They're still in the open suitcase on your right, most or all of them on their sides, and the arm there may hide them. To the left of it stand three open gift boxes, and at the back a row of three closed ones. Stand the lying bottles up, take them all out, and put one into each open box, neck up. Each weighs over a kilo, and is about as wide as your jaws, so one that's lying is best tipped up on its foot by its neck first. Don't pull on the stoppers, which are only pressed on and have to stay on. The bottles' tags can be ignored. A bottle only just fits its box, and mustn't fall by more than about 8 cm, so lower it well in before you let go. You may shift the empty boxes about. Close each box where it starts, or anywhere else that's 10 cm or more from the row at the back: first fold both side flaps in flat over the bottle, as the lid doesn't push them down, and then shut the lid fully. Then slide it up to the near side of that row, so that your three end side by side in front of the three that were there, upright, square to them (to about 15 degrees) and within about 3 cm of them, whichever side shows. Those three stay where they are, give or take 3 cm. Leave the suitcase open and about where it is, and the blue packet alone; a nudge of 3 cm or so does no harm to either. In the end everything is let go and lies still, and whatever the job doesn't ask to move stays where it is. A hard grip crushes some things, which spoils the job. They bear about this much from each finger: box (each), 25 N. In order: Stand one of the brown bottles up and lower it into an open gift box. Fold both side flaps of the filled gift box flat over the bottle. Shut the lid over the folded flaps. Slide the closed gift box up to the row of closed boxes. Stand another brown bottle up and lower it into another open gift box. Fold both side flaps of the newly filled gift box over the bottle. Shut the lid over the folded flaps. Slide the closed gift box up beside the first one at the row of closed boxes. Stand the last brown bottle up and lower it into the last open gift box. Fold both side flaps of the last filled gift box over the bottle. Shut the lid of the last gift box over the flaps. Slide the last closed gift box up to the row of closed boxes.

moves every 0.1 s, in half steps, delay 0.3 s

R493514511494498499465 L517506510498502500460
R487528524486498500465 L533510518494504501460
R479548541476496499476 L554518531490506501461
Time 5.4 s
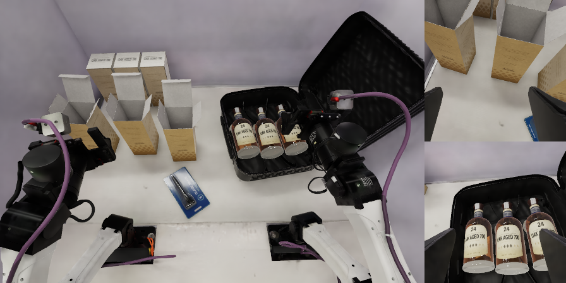C558 R564621354491512599599514507094 L415621333481528594597493522095

R471560554469494498500 L558524541488500502488
R467556553470492500500 L552522542490494501492
R462540551474490501500 L552516542492494499500
R462524549478490505500 L554514539494494499500
R462514547481492507500 L558508541496496497500
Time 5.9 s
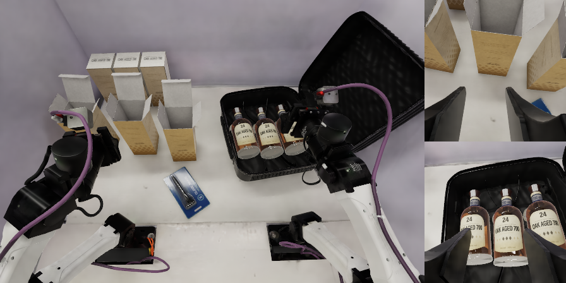C558 R562632361491527596599511507060 L427625338491534593599497511044

R462516551481492507500 L564504542498500496500
R461524554478492505500 L566496546499502492500
R460528552476492505500 L566490546501502492500
R461530554476492505500 L573488547503504490500
R459528554474492505500 L581490546501506490500
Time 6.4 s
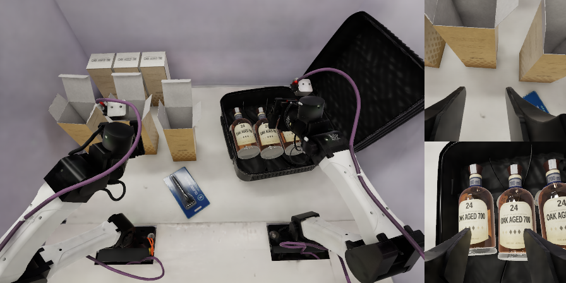C558 R557646371486548587599512509060 L440633346492545589600503507044

R461528554476492505500 L580492544500508488500
R459532554474492503500 L558484531502506488500
R458536552472492504500 L534474516506502487500
R458534550474494503500 L515468506508500487500
R458538552472494504500 L510468503508500487500
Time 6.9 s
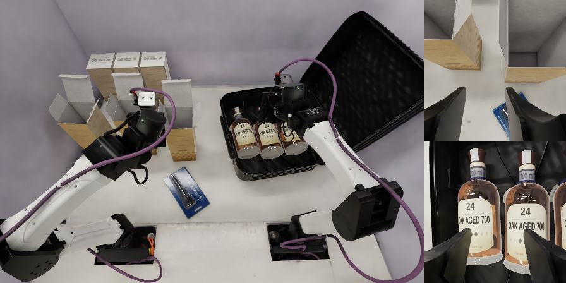C558 R552657382483565574599513511060 L453638355494551586600507503044

R458540550470494502500 L508472503509500489500
R460536548472494504500 L508474503507500489500
R460542546470492502500 L506476503507498491500
R463544539468492502500 L504480501505500493500
R463540539470492502500 L502490500
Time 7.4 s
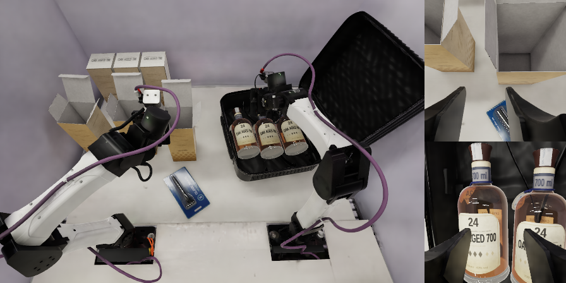C558 R546669393481578560598514512060 L455638356496551586600504502044

R471526522476494501500
R475522509478494501500
R476512505482494500500
R476508513486494502500
R477512511486496500500
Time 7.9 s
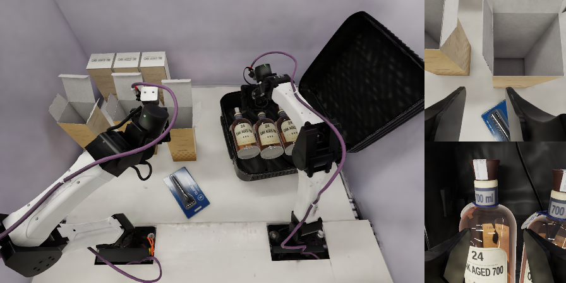C558 R541679402480587544598517512060 L456635356498549587600501502044

R480512505486496500500
R484508502488496500500
R484504500488496502500
R484502500490496501500
R484504502490496501500
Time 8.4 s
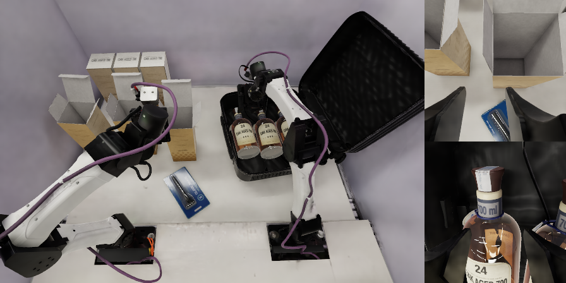C558 R538683406479591537598518512060 L456635356498549587600500502044

R486504498490496499500
R487500494494496499500
R491496489494496501500
R490492487
R491490489
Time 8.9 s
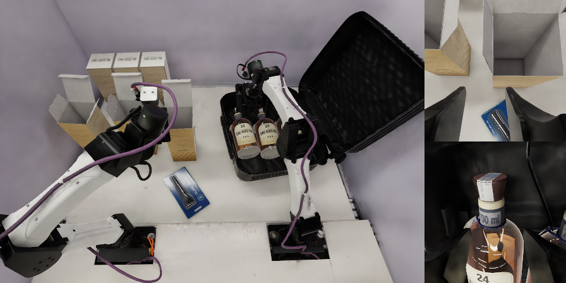C558 R537686409479592532598518512060 L456635356498549587600500502044

R491488493
R492490497
R494494499
hold
R500504500
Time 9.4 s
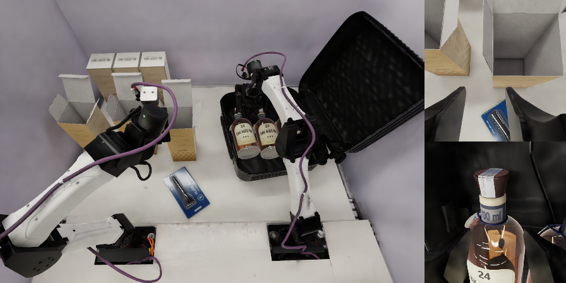C558 R537685407479593530598519512060 L456635356498549587600500502044

R500504500
hold
hold
hold
R498514500500500498500 L499500510
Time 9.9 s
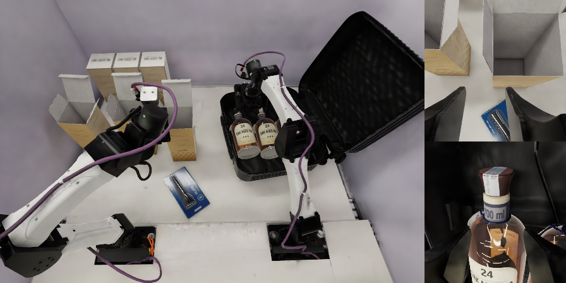C558 R536685407478593529597519513060 L456635356498549587600500502044

R494528499498500498500 L501500520502502500500
R488556500494498499500 L500504544
R486580498492498497500 L501506568
R484592504494500499500 L499516587
R483598508 L504518594
R487570512 L507522582
R492540515 L507522570506504497500
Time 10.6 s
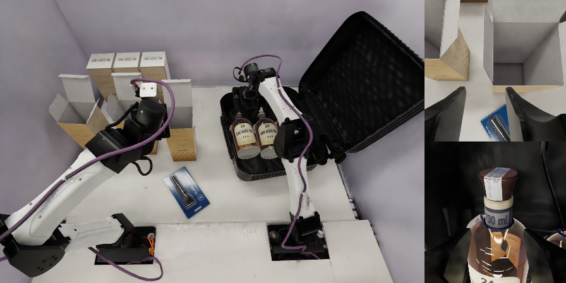C558 R534691406478594526597519514060 L456635361498548588600500502044

R496518513 L507526554508504497500
R499510508 L505536540506504499500
R500510502 L500546532
R502508500 L499536526
L497530525
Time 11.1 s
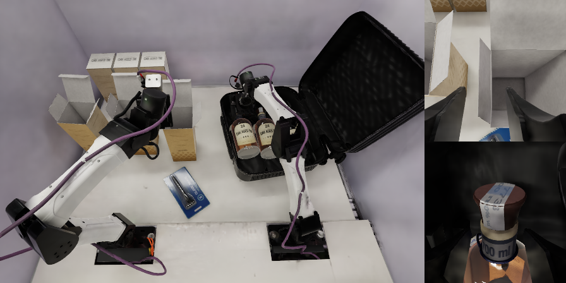C558 R532700407478594525597519515060 L456640373499548588600500502044

R500496502 L497526521
R502496500 L494532519
R502496500 L492534519
R502494498 L492536519
R500492500 L492536519
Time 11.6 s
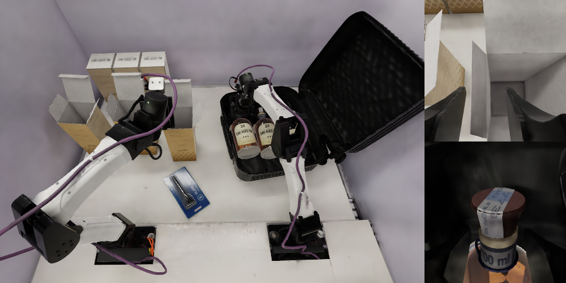C558 R532702407478594525597519514060 L457644375500547588600500500044

R500492500 L492530517
R500492500 L494524515
R500492500 L494520513
R500492500 L493518511
R500492500 L491520509
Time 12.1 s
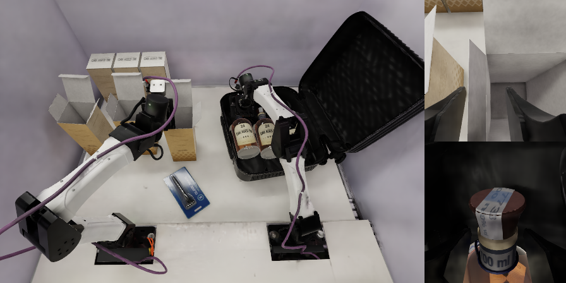C558 R532702407478594525597519513060 L457647377500547588600500500044

R500492500 L491522509
R500492500 L493520507
R500492500 L497512504
R500492500
R500492500
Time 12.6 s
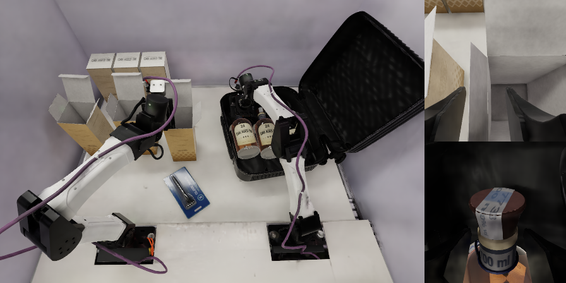C558 R532702407478594525597519513060 L457649378499547588600500501044

R500494500
R500494500
R500494500
R500494500
R502496500
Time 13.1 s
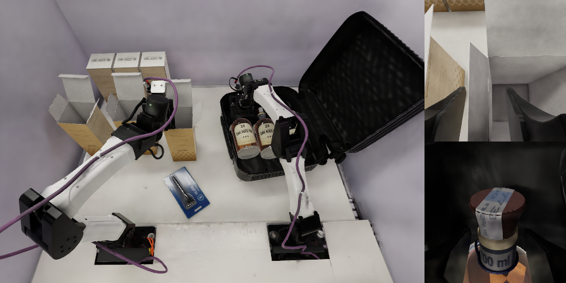C558 R532702407478594525597519513060 L456650378499547588600500501044

hold
hold
hold
R500500500500500500460 L500500500500498500461
R500500500500498500460 L500500500500498500461
R500500502500500500460 L502500500500498500474
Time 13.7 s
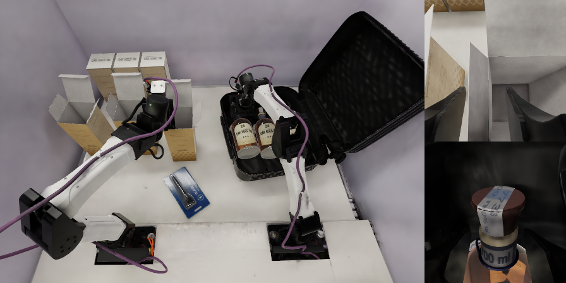C558 R532701407478594525597519513060 L456650378499547588600500501044

R501502494496500499468 L504500501
R501502494496500499468 L506500501
R501502494496500499468 L508500501
R496496517506500501490 L508500501
R491488539517500504490 L506500501
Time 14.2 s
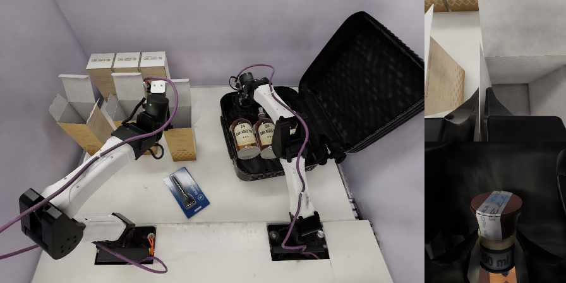C558 R532701408478594527597519513033 L456650378499547588600500501003

R487474554529502506490 L504500501
R485460569541502509490 L504500501
R486442562552504509490 L508492499
R487422558560504512490 L511482494
R487396554570504513490 L520464485500496500500
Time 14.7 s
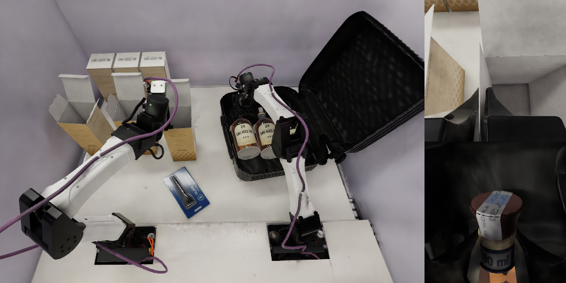C558 R532701408479594527597518513033 L456650378499547588600501501003

R486376550574502513490 L527444476
R485366542576502512490 L543434462501490496500
R485362538576502512490 L550434453501484496500
R485372540570502513490 L540454454499482496500
R486370532572502513490 L538474449498478498500
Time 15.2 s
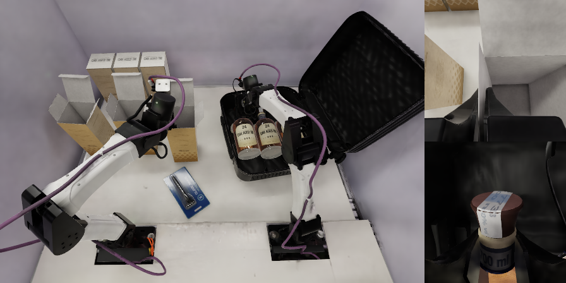C558 R533695407477587544597518514033 L461646377498548588600503501003

R489366522574502513490 L533486445498474500500
R489372522570500513490 L526486450500474500500
R489368511572500513490 L532492449502476500500
R490368503574502513490 L524498451504474499500
R491378509570502513490 L515496460504476499500
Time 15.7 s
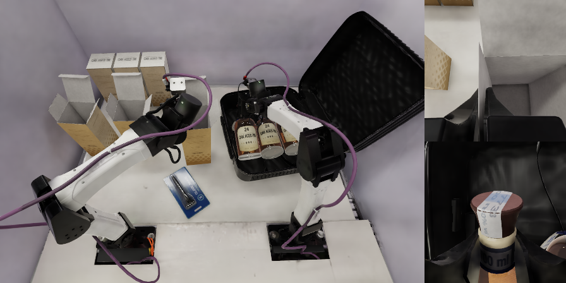C558 R534684402476574563597517518033 L474639368493549587600502507003

R492374499572502513490 L508502469504480499500
R495376493574502513490 L495508478504482499500
R496384499570504513490 L488502485506486499500
R500396484566504510490 L487506492506490499500
R503412473562504508490 L489514493506492499500
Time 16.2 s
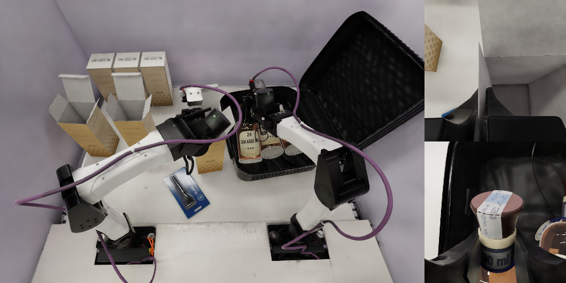C558 R536674394474558577597515521033 L482642361486550586599502515003

R503422479555504507490 L485518496504494501500
R508440467549504504490 L488510498506496501500
R513460460540504501490 L490494499508496499500
R515470460534504500490 L492486499508496497500
R519476447532506496490 L490484497508496499500
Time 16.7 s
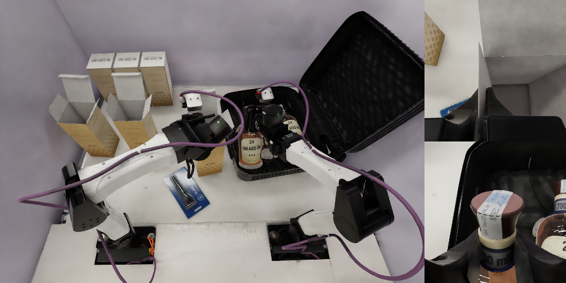C558 R537666384473539588596511524033 L482646359483550585598503519003

R523484441529508494490 L490484497508496499500
R522490451526510495490 L490484497506496499500
R525496444524510495490 L490486497506498499500
R525502442523510493490 L490488497
R522506453519510493490 L492490497
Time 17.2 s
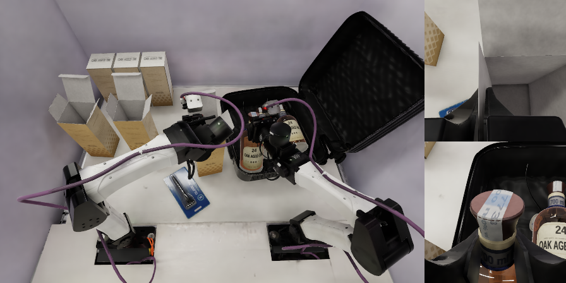C558 R539661372473525593596507526033 L482647360482549585598502519003

R524512451519510493490 L496494499
R524518453517510494490
R509524442518500496490 L502504500
R494528440514492500490 L502504500
R489526459510492499490 L502504500
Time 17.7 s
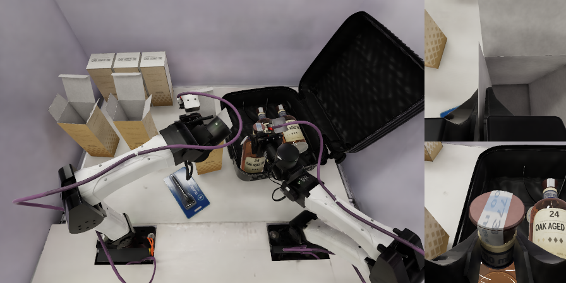C558 R540659359473515595596503527033 L480645359481547586598501520003

R489522481506500499490 L502504500
R491522495502510500490
R494518501500522502490
R497516504501534504490
R499514506501534504490
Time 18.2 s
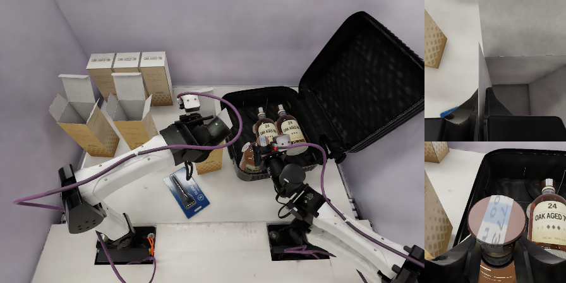C558 R541660350471507595596500529033 L480645359482547586598501520003

R501512508499530506490
R503506508501520510490
R501498506502512512490
R497486506504506514490
R493476507506504515490
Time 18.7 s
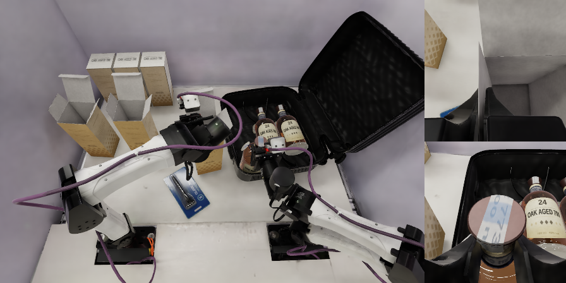C558 R540659350485506599599498515033 L480645359482547586598501520003

R489470509508502515490
R487470510508502515490
R487466512508502515490
R487460512508502515490
R488454514508502515490
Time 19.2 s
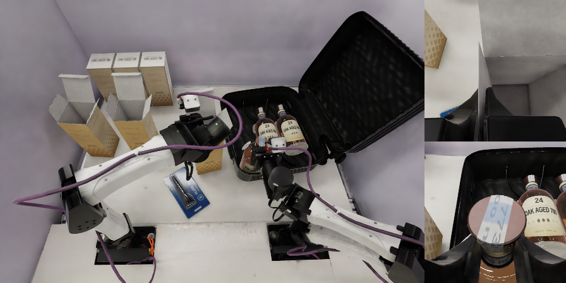C558 R541659350488506599599499512033 L480645359482547586598501520003

R490448513510502515490
R490444513510502515490
R488444514512500517490
R488444514514500516490
R488444514514500518490
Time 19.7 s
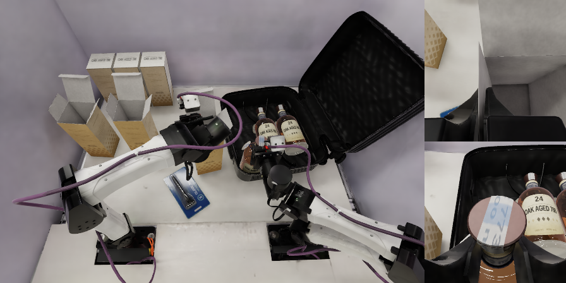C558 R541659350489508599599499511033 L480645359482547586598501520003

R488444514516502518490
R488444514516502518490
R490444513516502518490
R492444513516502518490
R491444511517502520490
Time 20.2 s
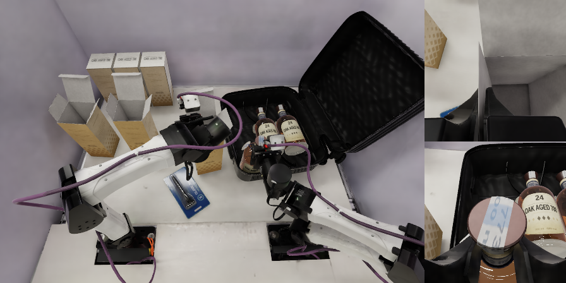C558 R541660350488510599599498512033 L480645359482547586598501520003

R493444509517502520490
R493446509517502520490
R495446507519500520490
R495446507519500520490
R495446507517500520490
